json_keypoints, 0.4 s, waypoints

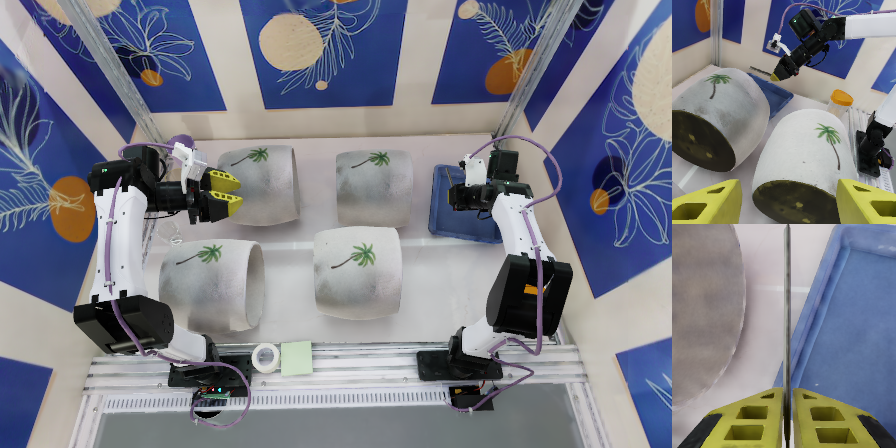R 399 -330 168, 57 24 -79, 14 -97 -19, 4. L 275 180 386, 18 -96 -22, -94 -24 25, 46. Camera -153 -22 988, 50 1 -86, -2 -100 -2
{"right": {"points": [330.8, -358.9, 262.9, 396.9, -318.4, 170.5, 400.3, -341.4, 165.9]}, "left": {"points": [253.5, 295.4, 412.5, 244.4, 172.6, 394.5, 306.6, 188.2, 378.0]}}

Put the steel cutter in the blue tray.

{"right": {"points": [359.9, -382.0, 208.1, 425.1, -368.2, 107.8, 423.7, -388.1, 106.2]}, "left": {"points": [251.4, 296.1, 412.9, 239.0, 173.4, 395.5, 300.6, 188.1, 375.1]}}
